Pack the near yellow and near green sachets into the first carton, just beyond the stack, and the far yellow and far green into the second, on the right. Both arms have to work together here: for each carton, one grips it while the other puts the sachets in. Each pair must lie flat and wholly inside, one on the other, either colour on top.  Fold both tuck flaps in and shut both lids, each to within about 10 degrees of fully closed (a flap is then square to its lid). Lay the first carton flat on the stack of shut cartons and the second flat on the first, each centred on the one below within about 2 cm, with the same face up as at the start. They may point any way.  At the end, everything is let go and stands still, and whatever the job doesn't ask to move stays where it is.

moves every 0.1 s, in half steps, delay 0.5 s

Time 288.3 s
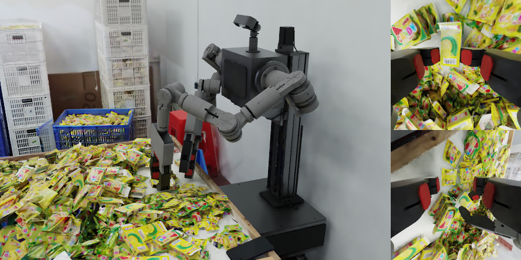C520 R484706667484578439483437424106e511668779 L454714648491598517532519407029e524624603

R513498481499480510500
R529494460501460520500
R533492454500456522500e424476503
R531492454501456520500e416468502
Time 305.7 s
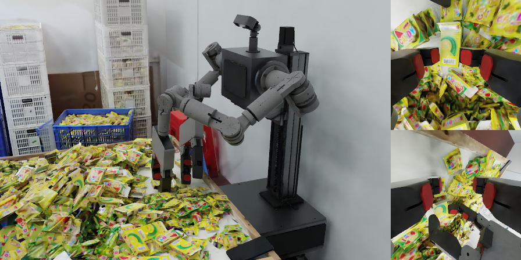C520 R489708656501575434543440433105e489662785 L455715647492597525530526408029e527626598

hold
hold
hold
R494500502
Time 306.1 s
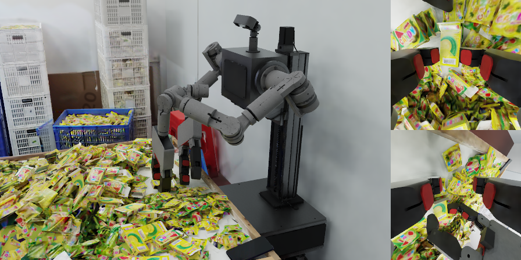C520 R487708654501575434543440433104e488661784 L455715647492597525530526408029e527626598

R490500503
R488500505
R487500507
R494502504
R498502502
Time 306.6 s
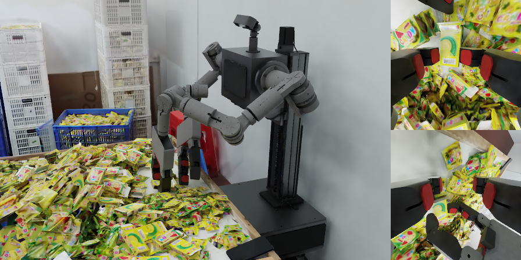C520 R487708654502575434543440433104e487660784 L455715647492597525530526408029e527626598

hold
hold
hold
hold
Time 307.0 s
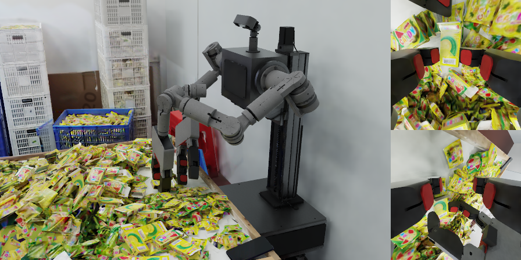C520 R485708654502575434543440433104e486660785 L455715647492597525530526408029e527626598

hold
R498500502500504500500 L500498500
R496500502500508500500 L502498500
L504496502
L504496502
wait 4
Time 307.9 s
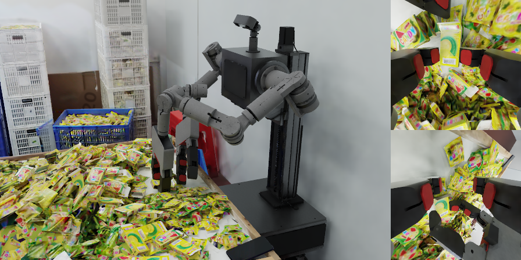C520 R484708655499575434542440432105e487660785 L455714647492596525529526408029e527626598

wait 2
L504500500
L508500503
L508500503
L510500503
L510500503
L508500503
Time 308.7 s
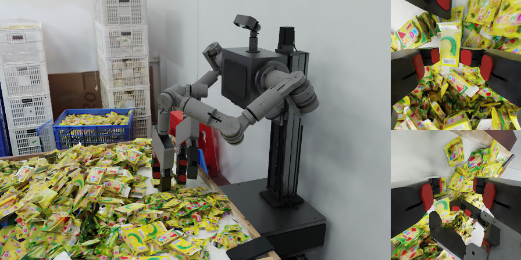C520 R484708655499575434542440431105e487661785 L455713648491596525529526408029e527626598

L508500503
L508500505
L506500502
hold
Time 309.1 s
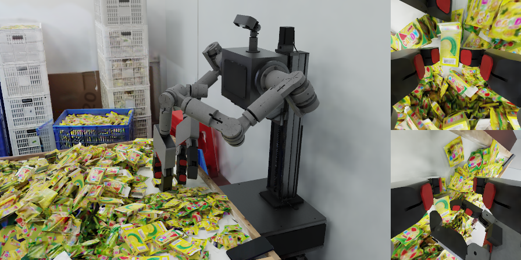C520 R484708655499575434541440431105e487661785 L457713648491596525530527408029e528627597

hold
hold
R500494496
R503488490
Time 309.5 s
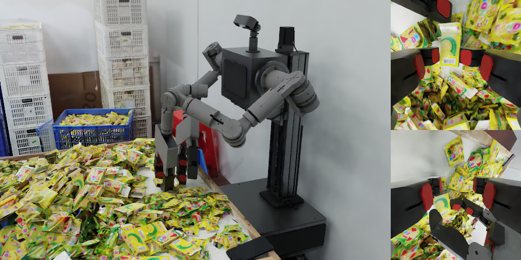C520 R484708655499575434541440431105e487661785 L458713648491596525530527408030e529628596

R509480491
R515474493
R521484491507504486500 L498502500502502494500
R525492488514506475500 L496506500505502488500
R525498490514506473500 L496506500507500488500
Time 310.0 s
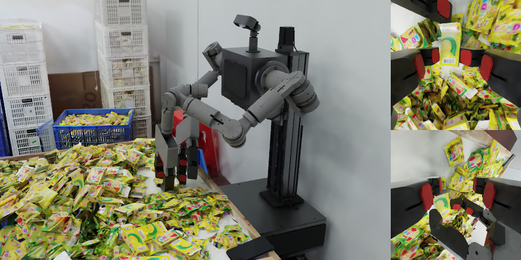C520 R484708655499575434541440431105e487660784 L459713648491596525530527408030e529628596

R523500492512508477500 L496504500507500488500
R512506495507508482500 L496502500503502492500
R504514496503506486500
R502508498500502494500
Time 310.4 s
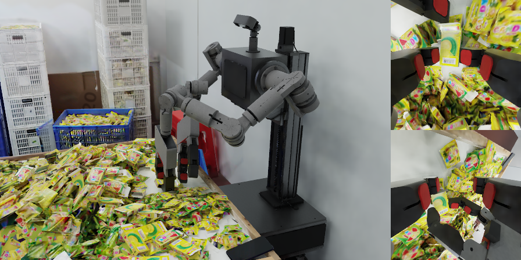C520 R486705654502578438535441427106e487657779 L460714648495596526530526408030e527626598

hold
hold
hold
hold
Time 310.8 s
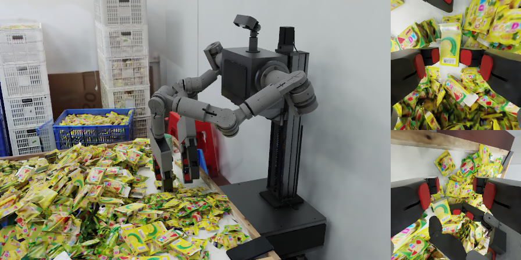C520 R490706652511582443522442421106e487651771 L459715648502596529531527409030e523620602

R496500496498492500500 L500498500
R495502492496484500500 L500496500
R492500493496490502500
R492498495498498504500
R490500495498500504500
R490498495498500504500
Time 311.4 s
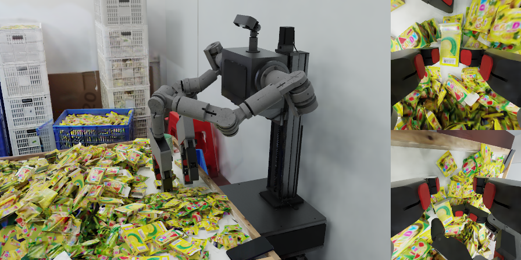C520 R490708653513582444521442421106e486651772 L459715648502596529531527409030e523619603

R490498497500500504500
R490498497500500504500
R494498498
hold
